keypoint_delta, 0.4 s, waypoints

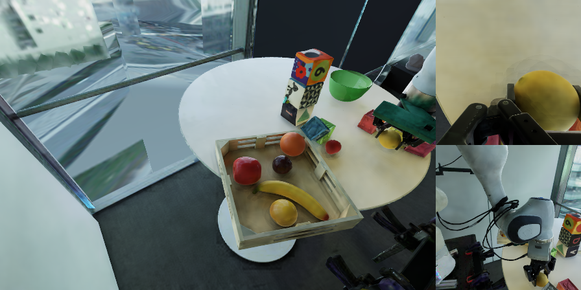R 529 458 465, 15 98 13, -59 -2 81, 56. Camera 498, 0 72 70, 100 0 0

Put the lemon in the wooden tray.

R374403481474500533505504452
